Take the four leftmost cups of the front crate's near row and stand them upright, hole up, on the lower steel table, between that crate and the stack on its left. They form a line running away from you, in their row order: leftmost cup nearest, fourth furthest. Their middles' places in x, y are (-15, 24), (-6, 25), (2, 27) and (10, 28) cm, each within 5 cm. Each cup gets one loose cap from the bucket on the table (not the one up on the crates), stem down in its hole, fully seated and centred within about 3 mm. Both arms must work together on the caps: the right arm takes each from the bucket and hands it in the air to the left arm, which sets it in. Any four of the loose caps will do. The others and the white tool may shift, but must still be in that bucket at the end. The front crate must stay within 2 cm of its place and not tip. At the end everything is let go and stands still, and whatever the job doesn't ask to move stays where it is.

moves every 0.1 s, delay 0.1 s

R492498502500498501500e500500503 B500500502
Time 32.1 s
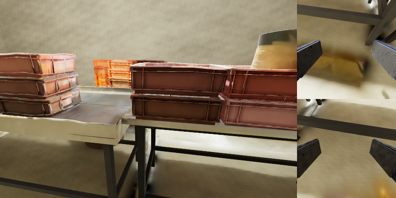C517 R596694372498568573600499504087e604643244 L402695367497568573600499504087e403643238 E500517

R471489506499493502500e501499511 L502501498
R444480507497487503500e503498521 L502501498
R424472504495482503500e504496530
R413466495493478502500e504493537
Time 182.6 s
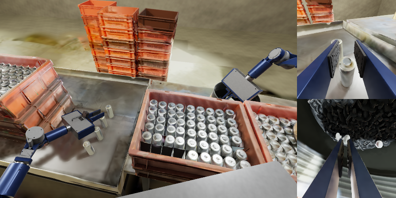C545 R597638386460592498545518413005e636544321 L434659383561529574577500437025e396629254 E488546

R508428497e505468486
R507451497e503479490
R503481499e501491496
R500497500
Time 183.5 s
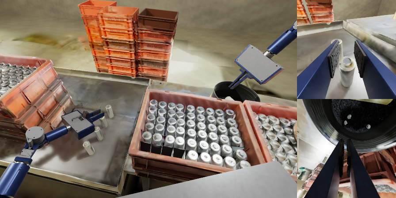C545 R600613385460592499545519413004e638532317 L434659383561529574577500437025e396629254 E488546

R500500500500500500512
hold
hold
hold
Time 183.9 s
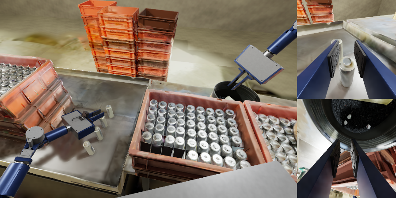C545 R600613385460592499545519413016e638532317 L434659383561529574577500437025e396629254 E488546

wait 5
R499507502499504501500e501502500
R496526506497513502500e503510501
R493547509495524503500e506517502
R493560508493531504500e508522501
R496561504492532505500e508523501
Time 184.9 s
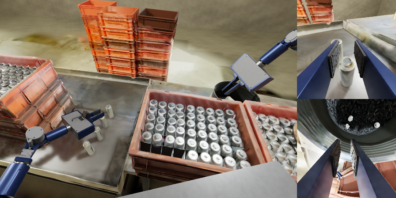C545 R598627389457590506519515403016e639537317 L434659383561529574577500437025e396629254 E488546

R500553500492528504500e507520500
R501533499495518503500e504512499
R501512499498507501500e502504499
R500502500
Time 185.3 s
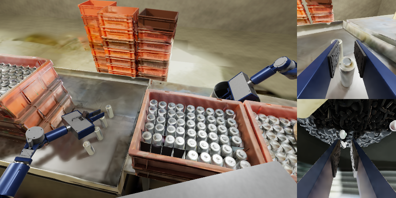C545 R597646389455589512485506401016e641544318 L434659383561529574577500437025e396629254 E488546

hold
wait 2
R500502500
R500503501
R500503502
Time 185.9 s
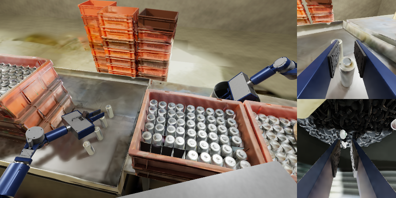C545 R597646389455589512484506401016e642544318 L434659383561529574577500437025e396629254 E488546

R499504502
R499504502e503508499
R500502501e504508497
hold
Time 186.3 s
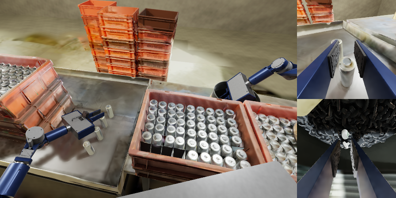C545 R596647390455589512484506401016e641546318 L434659383561529574577500437025e396629254 E488546

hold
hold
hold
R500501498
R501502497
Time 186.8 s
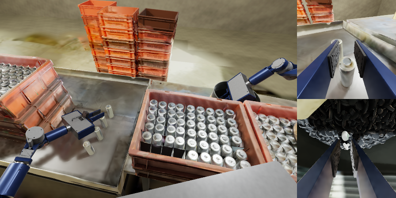C545 R597647390455589512484506401016e642547318 L434659383561529574577500437025e396629254 E488546

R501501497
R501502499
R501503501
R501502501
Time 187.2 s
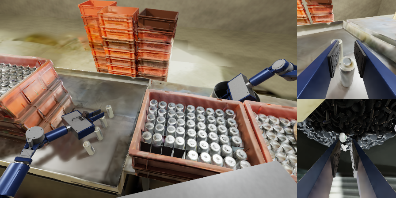C545 R597648389455589512484506401016e642547317 L434659383561529574577500437025e396629254 E488546

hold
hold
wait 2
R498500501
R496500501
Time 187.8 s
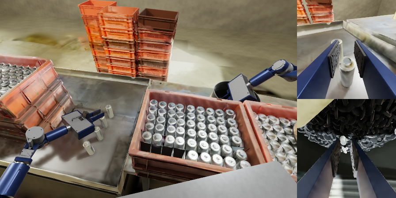C545 R598649389456589512484506401016e642548317 L434659383561529574577500437025e396629254 E488546

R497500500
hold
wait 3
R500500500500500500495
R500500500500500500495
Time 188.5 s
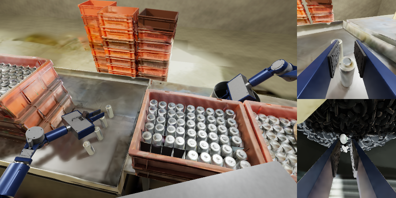C545 R597649390456589512484506401015e642548318 L434659383561529574577500437025e396629254 E488546

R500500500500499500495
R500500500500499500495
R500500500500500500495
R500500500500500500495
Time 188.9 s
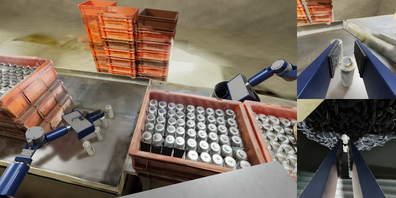C545 R597649390455589512484506401007e642548318 L434659383561529574577500437025e396629254 E488546

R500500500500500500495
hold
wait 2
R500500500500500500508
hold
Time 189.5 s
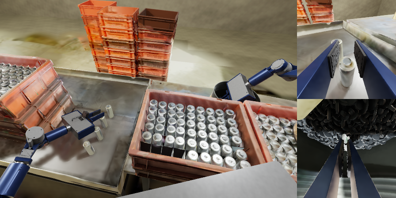C545 R597648390455588512484506401004e642548318 L434659383561529574577500437025e396629254 E488546

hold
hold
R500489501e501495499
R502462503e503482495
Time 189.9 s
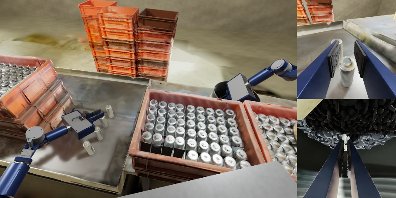C545 R597648390455589512484506401005e642546317 L434659383561529574577500437025e396629254 E488546

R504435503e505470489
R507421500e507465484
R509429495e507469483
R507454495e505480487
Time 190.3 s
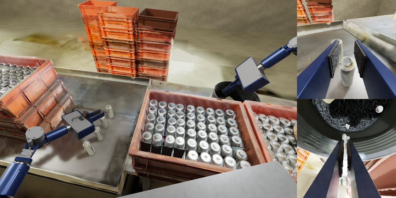C545 R599622390455589512484505401005e644536313 L434659383561529574577500437025e396629254 E488546

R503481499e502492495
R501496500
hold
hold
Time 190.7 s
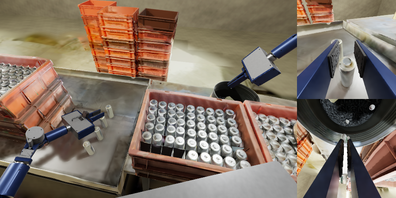C545 R600613389455588512484506401005e645531310 L434659383561529574577500437025e396629254 E488546

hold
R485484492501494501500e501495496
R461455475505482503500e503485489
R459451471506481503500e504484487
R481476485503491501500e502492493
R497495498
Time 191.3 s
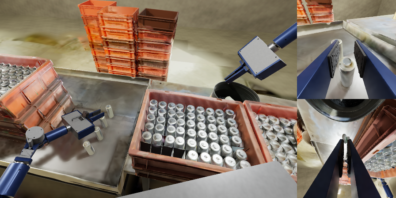C545 R587599380450587508504511401004e646527307 L434659383561529574577500437025e396629254 E488546

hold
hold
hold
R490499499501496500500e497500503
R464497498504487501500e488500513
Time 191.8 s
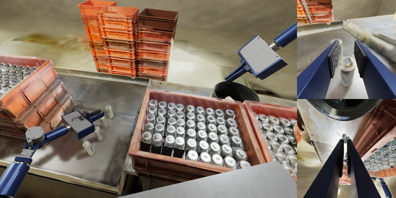C545 R587598380451587507505512401004e645527307 L434659383561529574577500437025e396629254 E488546

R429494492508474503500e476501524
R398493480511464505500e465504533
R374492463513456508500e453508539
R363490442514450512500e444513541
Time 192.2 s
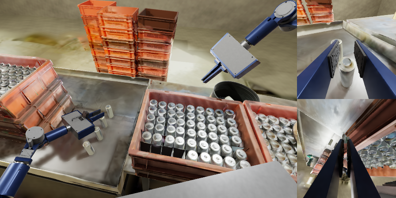C545 R553596374445583496545526415004e634528317 L434659383561529574577500437025e396629254 E488546

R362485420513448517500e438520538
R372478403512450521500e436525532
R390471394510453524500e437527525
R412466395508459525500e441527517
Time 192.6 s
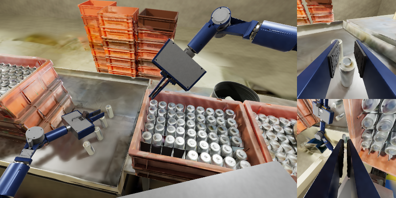C545 R497587338437570466578557473004e609536332 L434659383561529574577500437025e396629254 E488546

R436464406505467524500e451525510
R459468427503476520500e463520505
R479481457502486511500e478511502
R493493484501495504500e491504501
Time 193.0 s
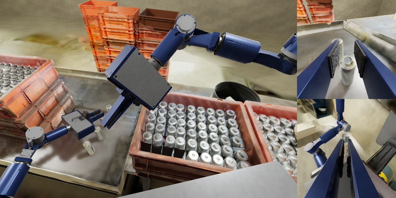C545 R473574303438554443560579510004e590545336 L434659383561529574577500437025e396629254 E488546

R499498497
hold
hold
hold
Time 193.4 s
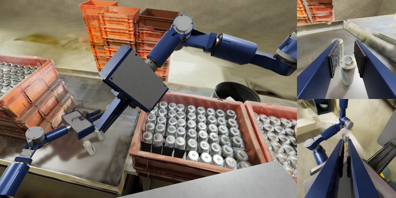C545 R472573301438553442558581512004e589546337 L434659383561529574577500437025e396629254 E488546

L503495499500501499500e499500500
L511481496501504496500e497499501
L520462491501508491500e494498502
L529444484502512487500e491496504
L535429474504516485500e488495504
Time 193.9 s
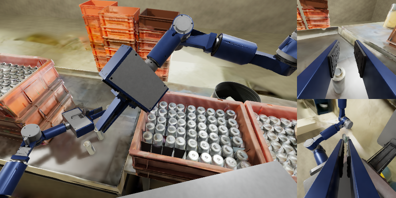C545 R472573301438553442558581512004e589546337 L441648380569522569571494430025e394628255 E488546

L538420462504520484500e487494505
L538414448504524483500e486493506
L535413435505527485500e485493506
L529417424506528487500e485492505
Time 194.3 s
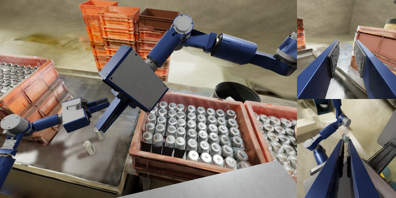C545 R472573301438553442558581512004e589546337 L457613361590499543542485411025e389626257 E488546

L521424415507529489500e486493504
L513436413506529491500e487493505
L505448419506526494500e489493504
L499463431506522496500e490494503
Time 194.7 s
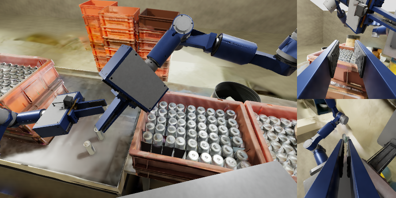C545 R472573301438553442558581512004e589546337 L466582325598482501499490401025e383623259 E488546

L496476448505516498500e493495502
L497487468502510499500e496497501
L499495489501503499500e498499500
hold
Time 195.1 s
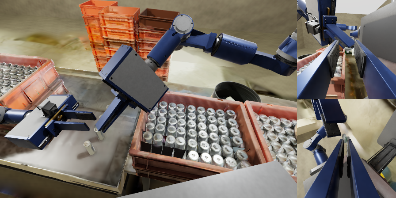C545 R472573301438553442558581512004e589546337 L465572305595479479478496403025e380621260 E488546

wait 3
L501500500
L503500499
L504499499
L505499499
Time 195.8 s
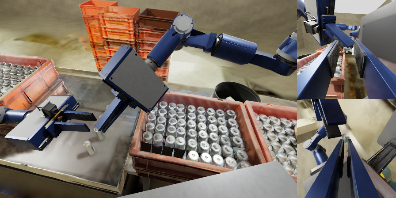C545 R472573301438553442558581512004e589546337 L466573305596479479478496403025e380621260 E488546

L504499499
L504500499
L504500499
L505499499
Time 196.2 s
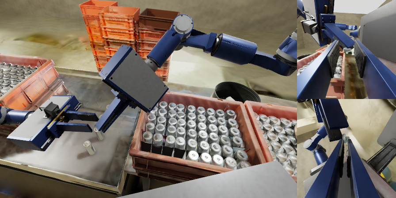C545 R472573301438553442558581512004e589546337 L467572304596479479478497403025e381621260 E488546

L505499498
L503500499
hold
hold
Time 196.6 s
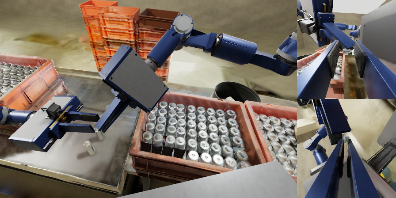C545 R472573301438553442558581512004e589546337 L469572304596479479478497403025e382622260 E488546

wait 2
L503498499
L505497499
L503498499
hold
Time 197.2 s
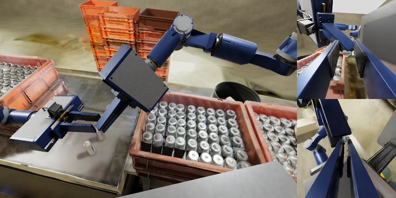C545 R472573301438553442558581512004e589546337 L470572304596479479478496403025e382622260 E488546

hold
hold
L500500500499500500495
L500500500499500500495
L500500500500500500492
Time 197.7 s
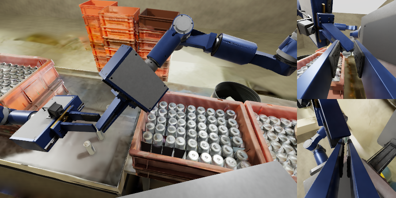C545 R472573301438553442558581512004e589546337 L470571304596479479478496403022e382622260 E488546

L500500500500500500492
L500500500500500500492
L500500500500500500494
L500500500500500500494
